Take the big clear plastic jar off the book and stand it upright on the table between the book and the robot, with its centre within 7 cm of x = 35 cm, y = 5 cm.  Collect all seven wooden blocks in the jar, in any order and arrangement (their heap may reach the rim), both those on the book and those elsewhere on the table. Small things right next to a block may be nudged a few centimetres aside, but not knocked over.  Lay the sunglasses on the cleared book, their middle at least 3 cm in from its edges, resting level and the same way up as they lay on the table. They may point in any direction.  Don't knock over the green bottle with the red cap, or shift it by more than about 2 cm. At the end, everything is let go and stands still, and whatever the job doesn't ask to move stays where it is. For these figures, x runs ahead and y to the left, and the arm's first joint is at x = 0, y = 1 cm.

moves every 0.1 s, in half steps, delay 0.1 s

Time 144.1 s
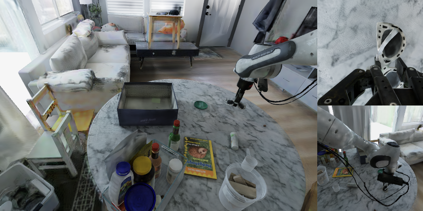C537 R621633434499600501450500414029e629518324

R450486397497516497490
R455486400499518496490
R453484400500518498490
R453482400500518498490
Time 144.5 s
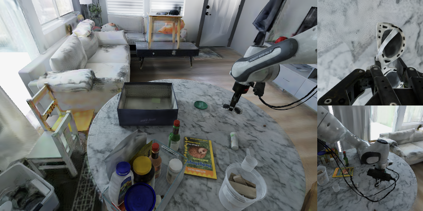C537 R611633422499600500443499418029e624510318

R453480402500518498490
R454480404500518498490
R454480404500518498490
R454480406500518498490
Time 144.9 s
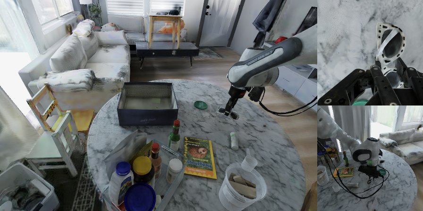C537 R601633410499600499436499423029e621504312

R454482406501518498490
R455482408501518498490
R455482410501518498490
R455482410500518498490
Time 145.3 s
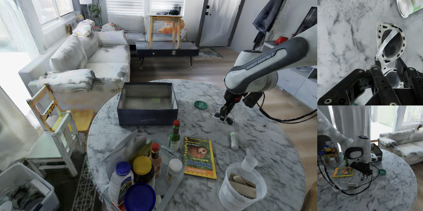C537 R590632397499600500428499430029e617499304

R455482410500518498490
R456482412501518498490
R456482412501518498490
R456482412501518498490
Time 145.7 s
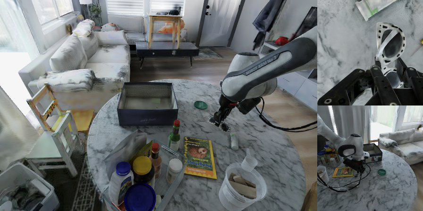C537 R581632387499600499423499436029e615496299

R456482414500518500490
R457482416500518500490
R457484416500518500490
R457484418501518498490
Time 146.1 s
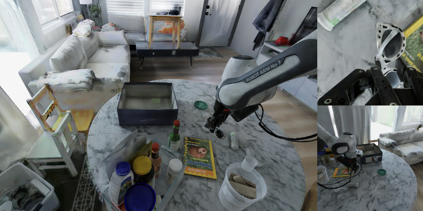C537 R572631376499600499418499443029e613493293

R455488416501518498490
R453490417501518498490
R458492422500518500490
R473492441500514500490
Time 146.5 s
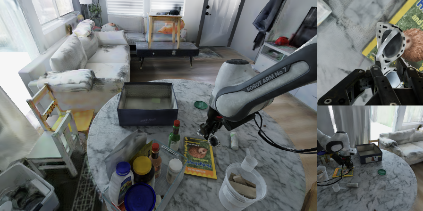C537 R562631365500600500413500451029e612491289

R484500452500514500490
R490508461500512500490
R491512465500512500490
R490514467500510500490
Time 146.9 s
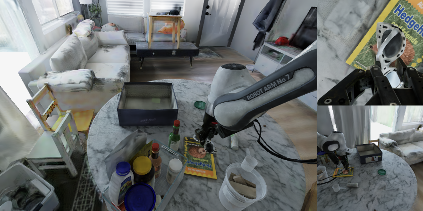C537 R557632358500600500410500456029e610490286

R491514471500510500490
R492514477500508500490
R495514481500508498490
R496514484500506498490
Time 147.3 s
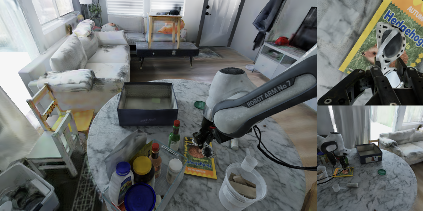C537 R555633354499600500408500460029e609490285

R494514485500506498490
R495516487
R498512490
R502510493
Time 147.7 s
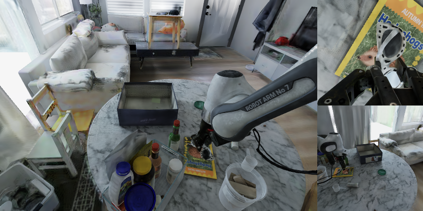C537 R553635352500600500407500462029e608491285

R503506495
R505506497
R505504497
R505504497
R505504497
R504504499
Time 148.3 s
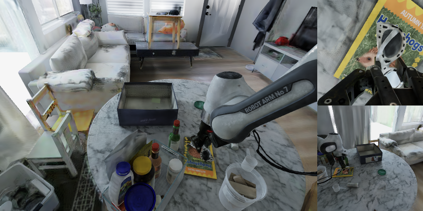C537 R553635352500600500407500463029e608491285

hold
hold
hold
hold
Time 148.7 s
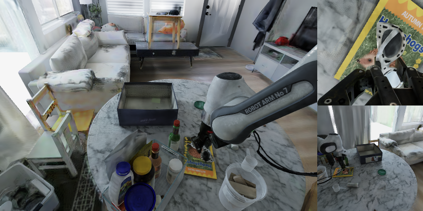C537 R554636352501600500407500463029e608491285

hold
hold
hold
R498522499
R498546499
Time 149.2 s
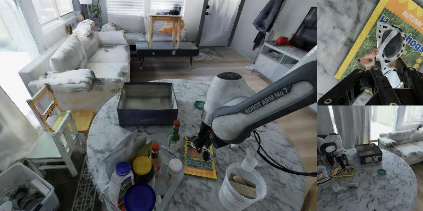C537 R554636352500600500407500463029e607492285

R500548500
R500542498
R496526499498498500531
R494512501499498502531
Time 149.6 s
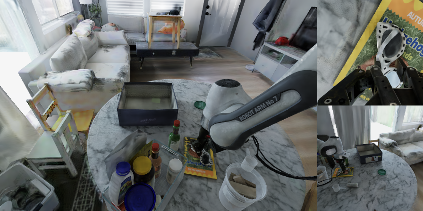C537 R555642352501600500407501464029e605494286

R492502502499498502531
R492502502499498502524
R494476501499496502515
R494450501499496502507
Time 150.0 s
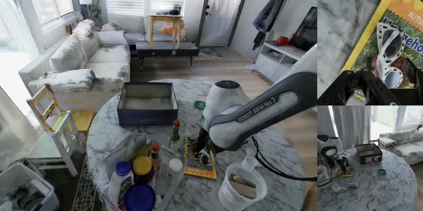C537 R554642352501600500406501465056e604494287

R494414501
R498382499
R505362495
R508352490
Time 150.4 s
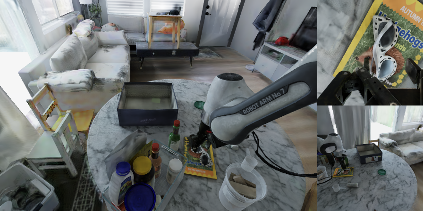C537 R552634353498600501407499465060e608491284

R512388489
R513428486497498495500
R516466488497498495500
R517488487498498492500
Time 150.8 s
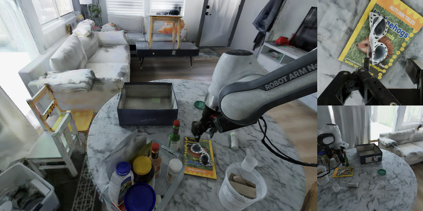C537 R551618353497600501407497464060e616485279

R518494489498498492500
R516494490498498492500
R513492493
R507490496
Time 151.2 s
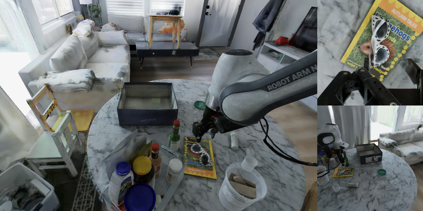C537 R553619352499600500407500463060e616485279

R504490499
R502492500
hold
hold
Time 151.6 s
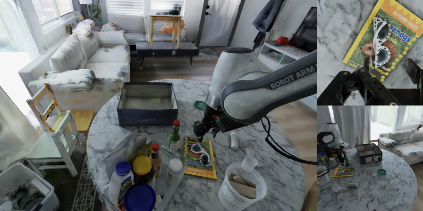C537 R554618352500600500407500463060e617484278

hold
hold
hold
hold
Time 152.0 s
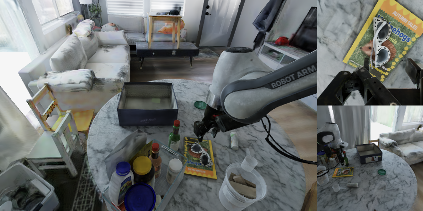C537 R554617352500600500407500463060e617484278

hold
hold
hold
hold
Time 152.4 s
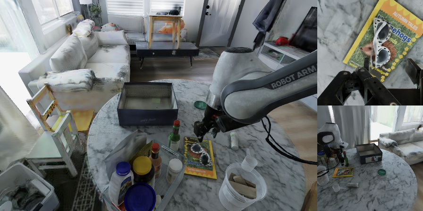C537 R554618352500600500407500463060e617484278

hold
hold
hold
hold
